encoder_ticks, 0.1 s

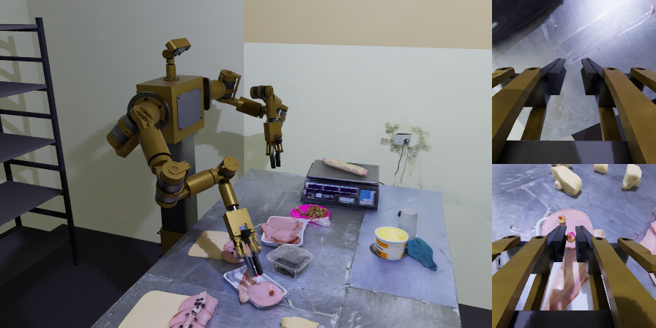R joints -46 42 32 -107 12 107 98, 542 -559 74, 55 -53 -65, -69 -73 1, 13. L joints 20 64 -30 -117 -74 115 -68, 369 275 147, 13 -7 -99, -47 -88 0, 22. Camera 932 -1743 914, -32 88 -34, 94 34 0
1527,2521,2411,825,2181,3268,3164,13,2274,2778,1707,715,1206,3352,1270,22

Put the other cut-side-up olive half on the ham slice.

1519,2508,2416,836,2183,3257,3173,11,2274,2778,1707,715,1206,3352,1270,23
